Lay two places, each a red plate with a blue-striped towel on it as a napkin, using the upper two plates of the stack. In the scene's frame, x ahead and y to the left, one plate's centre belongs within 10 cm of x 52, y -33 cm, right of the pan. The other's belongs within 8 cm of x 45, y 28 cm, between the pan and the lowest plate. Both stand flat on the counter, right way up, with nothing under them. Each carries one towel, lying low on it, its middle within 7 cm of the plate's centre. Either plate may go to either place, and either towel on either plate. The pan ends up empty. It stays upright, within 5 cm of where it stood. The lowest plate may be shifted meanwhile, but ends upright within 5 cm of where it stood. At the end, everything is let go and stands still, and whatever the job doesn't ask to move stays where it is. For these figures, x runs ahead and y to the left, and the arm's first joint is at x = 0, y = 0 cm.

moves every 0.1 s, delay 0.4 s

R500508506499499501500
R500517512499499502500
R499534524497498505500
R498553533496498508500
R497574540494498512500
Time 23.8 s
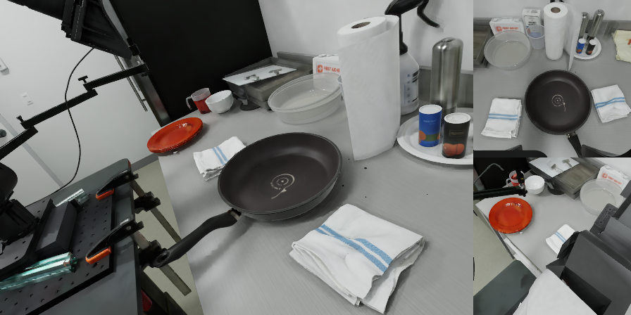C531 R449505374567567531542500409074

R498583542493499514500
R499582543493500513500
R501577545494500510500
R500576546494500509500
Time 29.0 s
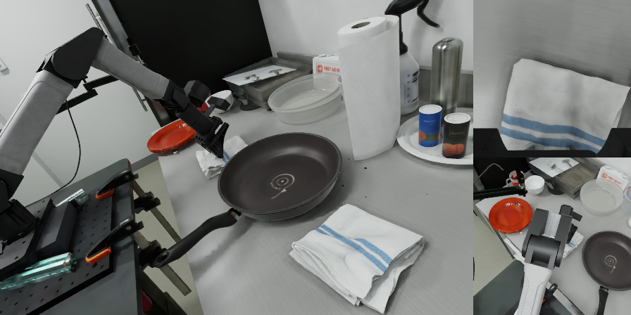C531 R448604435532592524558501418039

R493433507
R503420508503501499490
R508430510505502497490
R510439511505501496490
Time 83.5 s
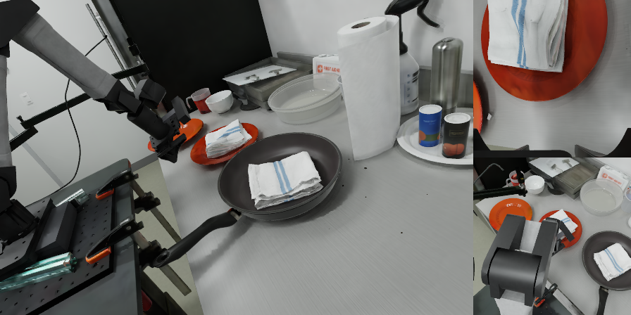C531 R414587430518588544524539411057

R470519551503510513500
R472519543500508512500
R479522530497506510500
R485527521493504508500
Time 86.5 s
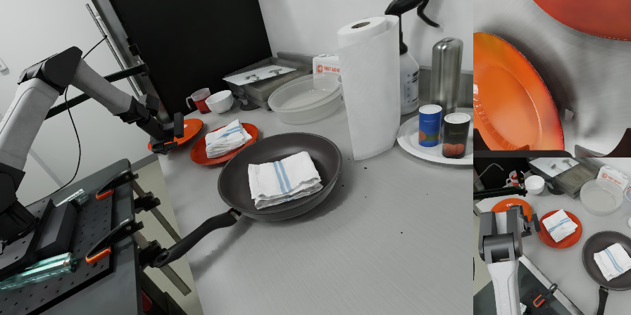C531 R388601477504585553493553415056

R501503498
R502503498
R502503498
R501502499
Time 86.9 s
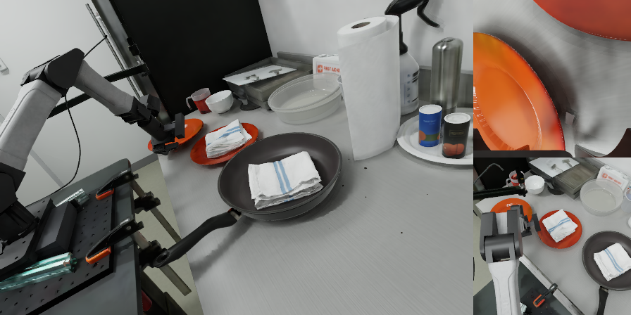C531 R388602478504585552493552415056

R501502499
hold
hold
hold
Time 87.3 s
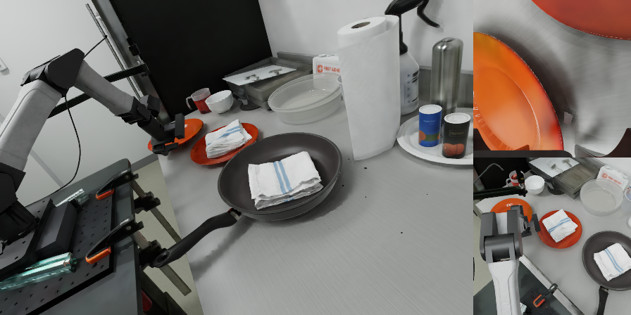C531 R388603477503586551492551414056

hold
R500499501501500499460
R500499500501500500460
R500499500501500500460
R500499500501500500480
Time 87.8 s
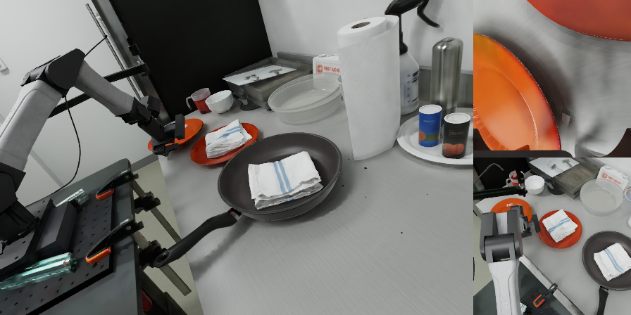C531 R388603477504586551492551414056

R500500500500499499490
R500500500500499499490
R500500500500499499490
R500488498
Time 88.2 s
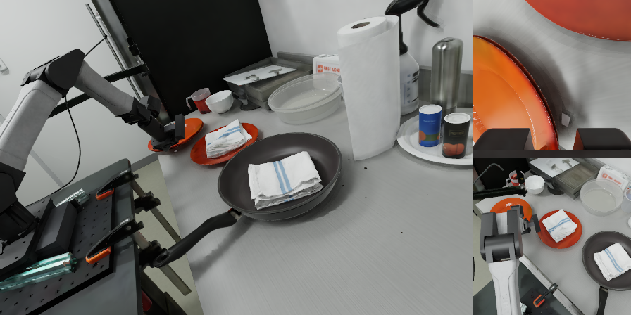C531 R389603477504586551491551414011

R499477496
R499468494
R499460493
R500465496
R500474497500499500492
R499484496499499500494
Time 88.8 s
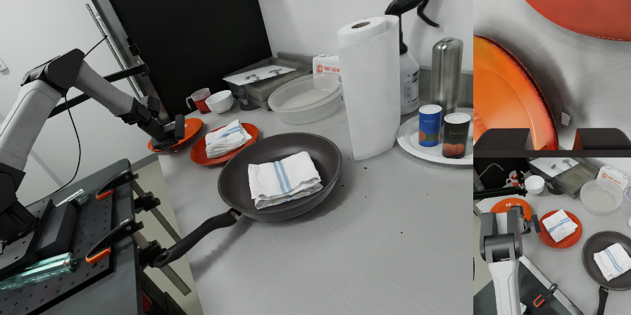C531 R388602477504586551491551415010

R499488496499499500494
R500487497499499500494
R500487497
R500488497
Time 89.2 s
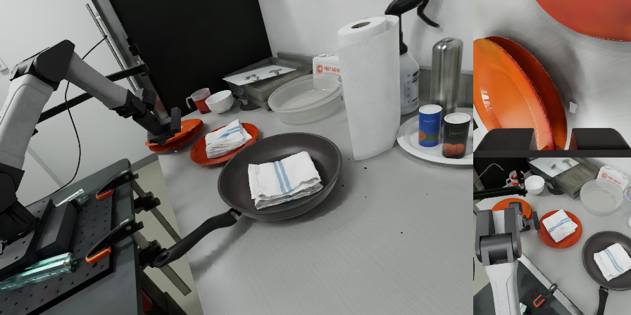C531 R389596476505586552491552415007

R500490499
R500493501
R501496502
R501498502
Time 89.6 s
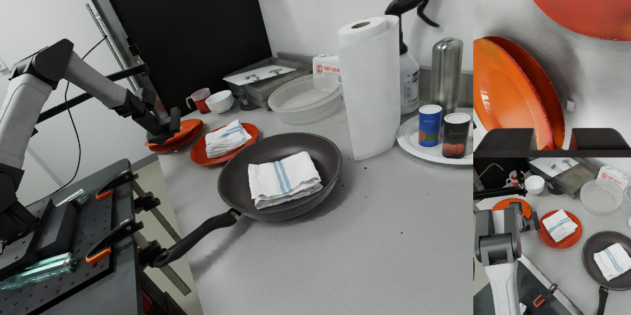C531 R389595475505586550491551414007

R501498502
R500498503
R500498502
R500498502
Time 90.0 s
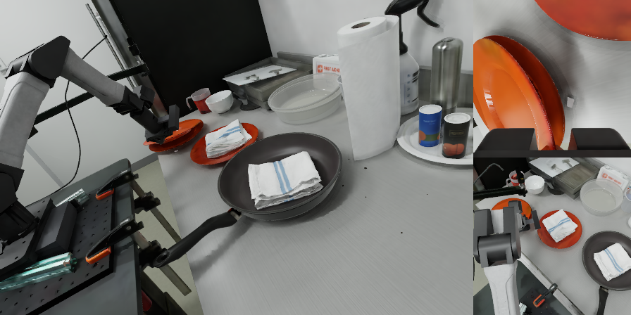C531 R388593475505587550492550414007

R500498502
R500498502
R500498502
R500498502
R500498502
R499497493505500500494
R498497483510500499494
R496496474513500499494
R498496473516500499495
R502501480516501499496
R505505486516501498496
R507510498513502498496
R507515504509502498496
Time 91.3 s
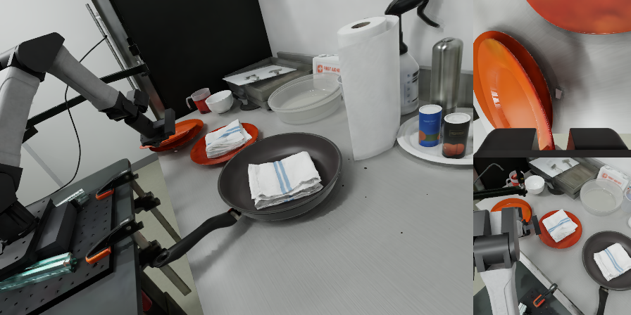C531 R386593467505583555493556417005

R506516505505502499527
R505519501502502500527
R504519498500502501524
R504517498
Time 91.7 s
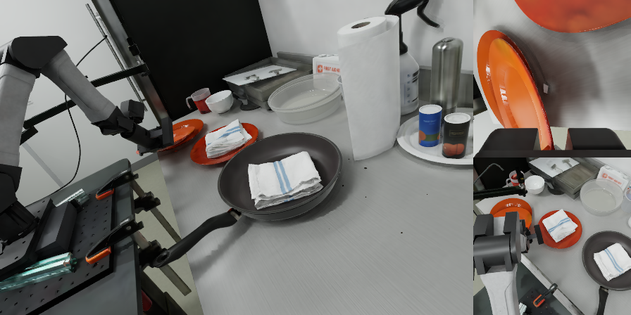C531 R385593461505576565494565425003

R504518497
R504519496498502502500
R503516496498502502500
R503513502498502501506
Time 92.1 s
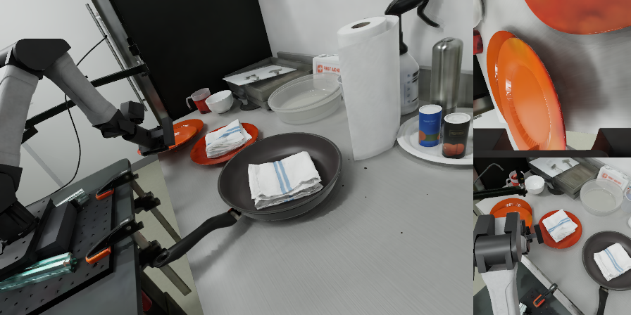C531 R386593463506572569495569428032

R502509509499501501506
R502509514500501500511
R500511512499501501506
R498514508497501501511
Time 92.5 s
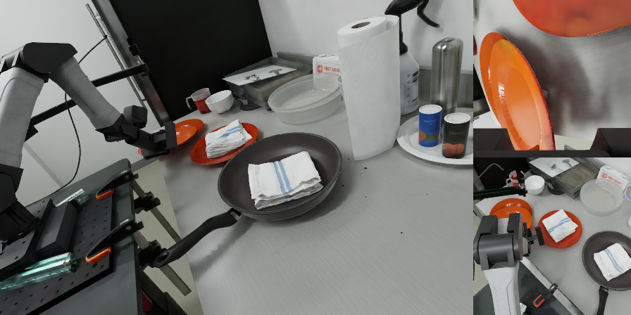C531 R386597462506573568495568427031

R497516506497501501506
R496513502496501501500
R497510498496501501500
R496508496496501501500
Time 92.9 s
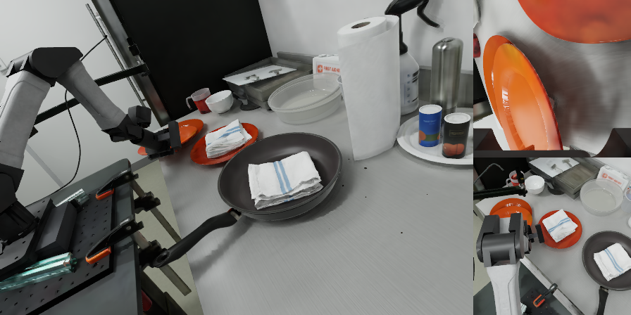C531 R388599467506571570495570429044

R496508496496501501500
R496507496496501501500
R496507495496501501500
R496507495496501501500
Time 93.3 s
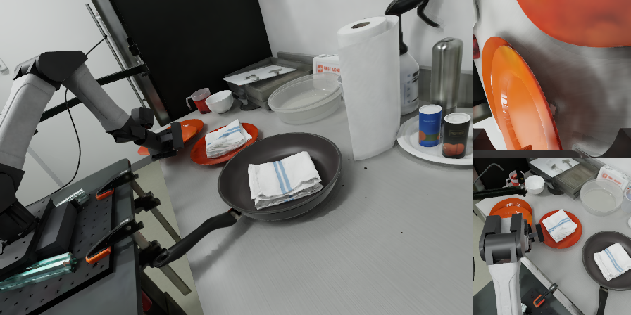C531 R389601469506571570495571430050

R496506496497501501500
R497504497
R499502499
hold
hold
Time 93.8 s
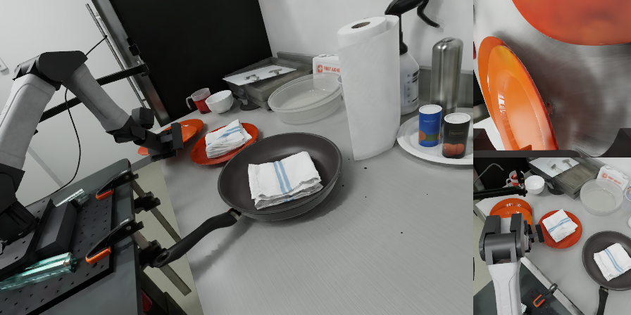C531 R388602468506572569494569428050

hold
R500499501500500500460
R500499501500500500460
R500499501500500500464
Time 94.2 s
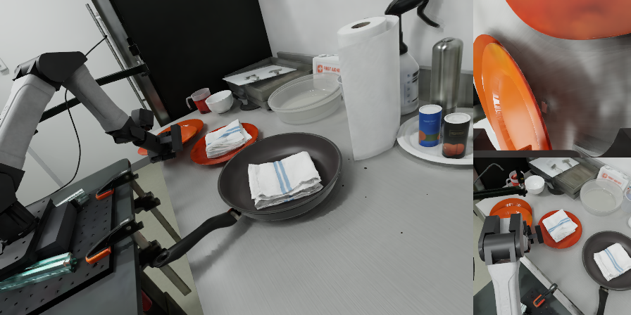C531 R387603468506573568493568427050

R500501499499499500485
R498509490495499500489
R498510488495499500489
R497510489495499500489
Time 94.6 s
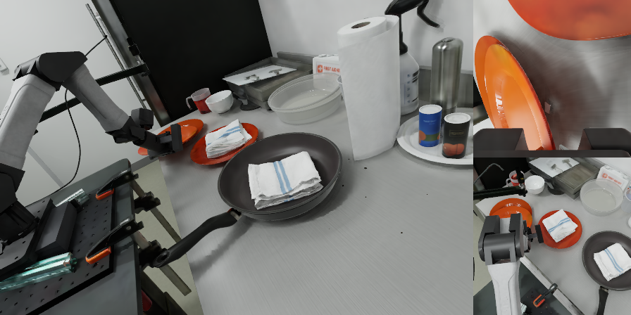C531 R388601470506571570492570429014

R497498488497499500490
R497487487500499500490
R497472486504499500490
R499460490509499499490
R500449497516499498490
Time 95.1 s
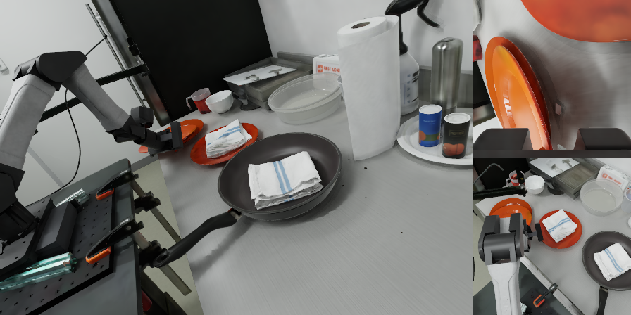C531 R388600471507570571493572431012

R502440503522499497492
R504438508525499497494
R505436513527499497500
R507440521526500497500
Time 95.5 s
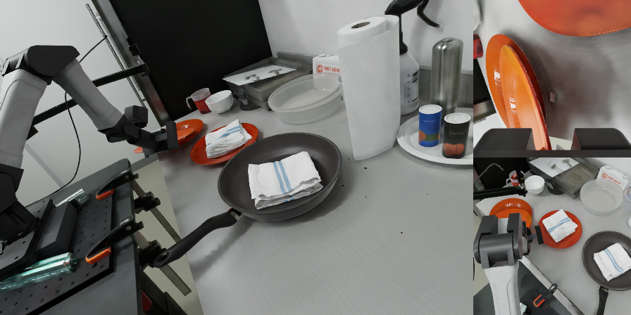C531 R386596465506570571493571430008

R509442526524500497500
R510442531523500497500
R510442532523500497499
R510442532523500497499
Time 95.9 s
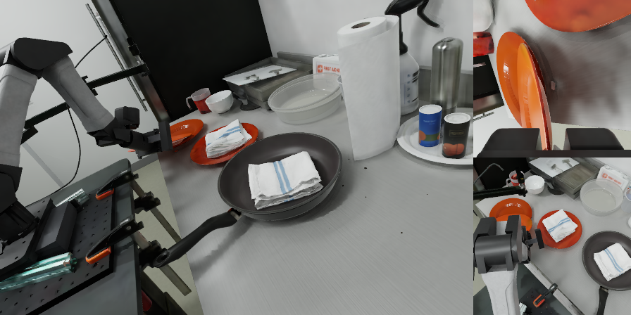C531 R385591458507566575493575434002

R510442532523500497499
R510445531522500497499
R509452527520500497498
R506461523518500497498
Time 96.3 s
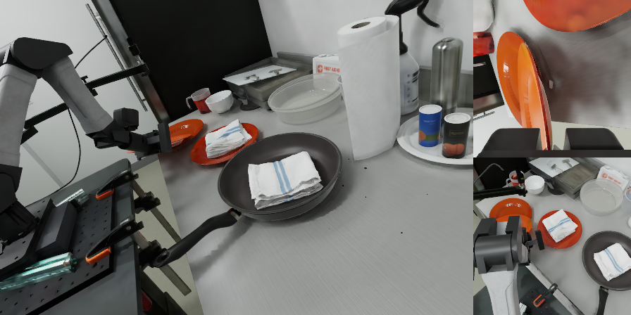C531 R385591458507565575494576435002

R503471518514499498498
R502480514510499498498
R501485510508500498498
R502488509506500498498
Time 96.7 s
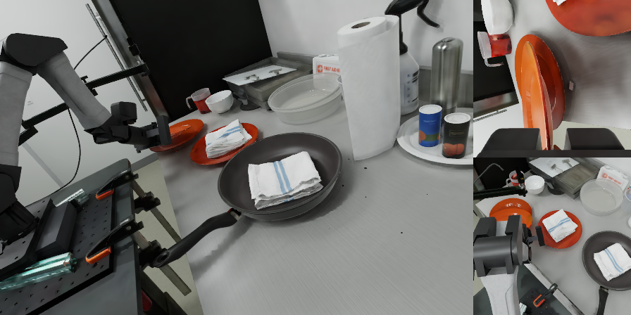C531 R386584462507558581494581442002

R502491507505500498499
R501496504
R501499503
hold
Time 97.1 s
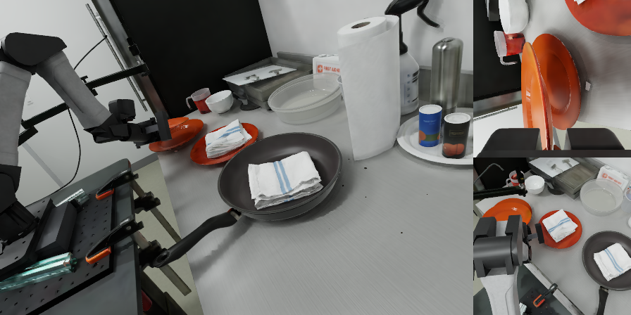C531 R387579464507552585494585448002

R500503500
R500504498
R499505497
R499505498
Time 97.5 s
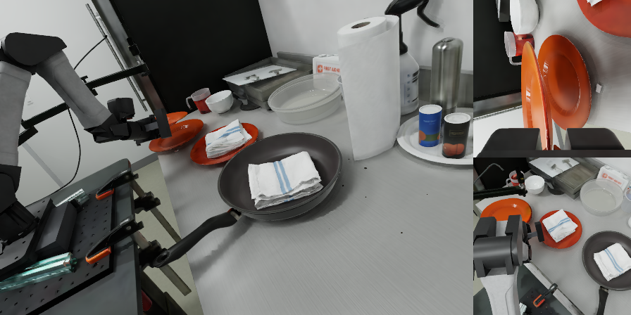C531 R387577466508548587495588452002

R499505498
R499505498
R499505498
R499504498
R507503490498502500498
R515501482498504500498
R531498466497507501498
R545492454498510500498
R558481447500513499498
R563473446502513498498
R561471446504512498499
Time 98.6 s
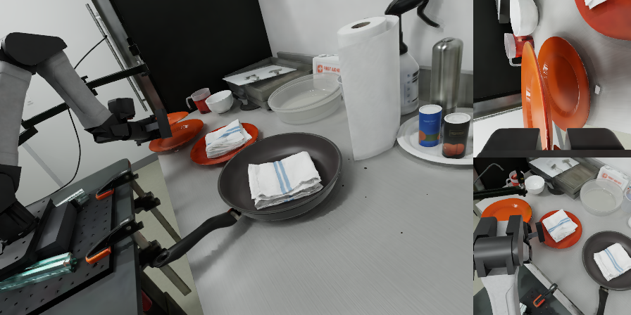C531 R389578464509550586494587451002

R558473445504512498498
R553479442502512498498
R549484439501512499498
R547488437500514500498
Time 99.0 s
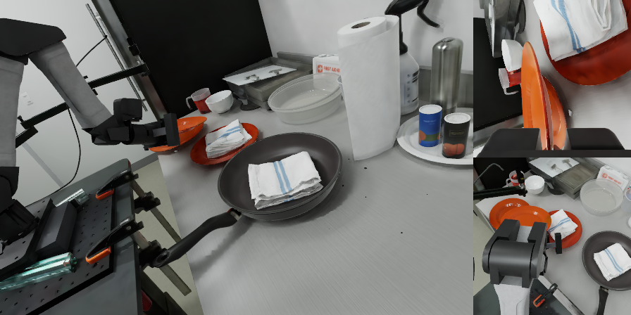C531 R405577448520554581485584448002

R547491436500515500498
R545495434499518501498
R543497433499519502498
R540500432499521503498
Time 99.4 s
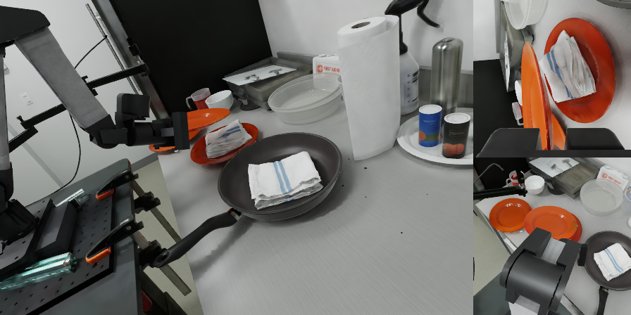C531 R430570427539551577476586454002

R538501431500523503498
R534502428500525503498
R532502425500527503498
R530500422500529502498
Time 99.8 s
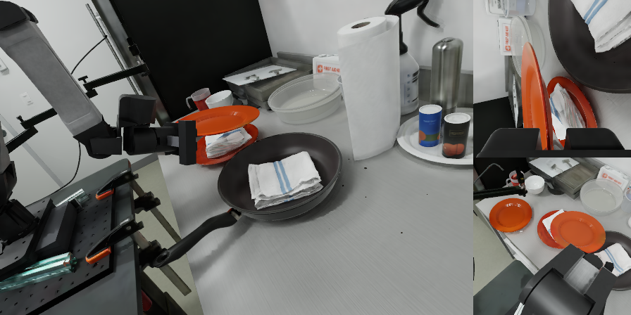C531 R449567406557550565468586462002

R529498419501531501498
R523498416501532501498
R519498415501533500498
R519501416501530500498
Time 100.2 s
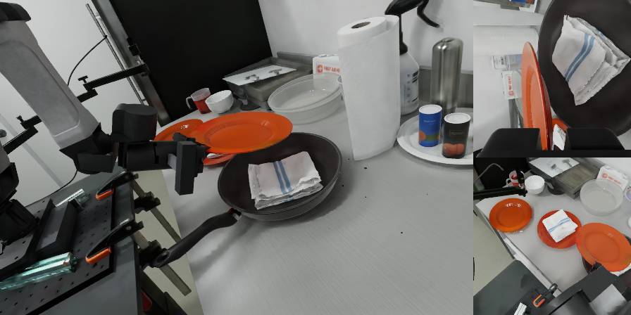C531 R461568385570551549458586470002

R521505418501527500498
R527512425502520500498
R533520431502515500498
R535528440502508501498
